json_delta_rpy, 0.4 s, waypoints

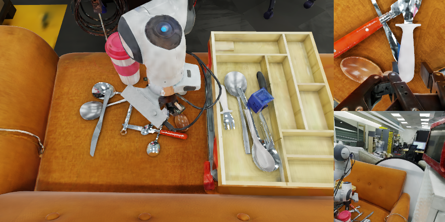R 454 31 16, -6 1 -100, -80 -60 4, 37. Camera 776 -18 634, -45 7 -89, 17 99 0

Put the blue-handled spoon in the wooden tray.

{"arm": {"position": {"x": 5.1, "y": -0.6, "z": -13.1}, "rotation": {"roll": 0.1, "pitch": -0.7, "yaw": -0.3}}}
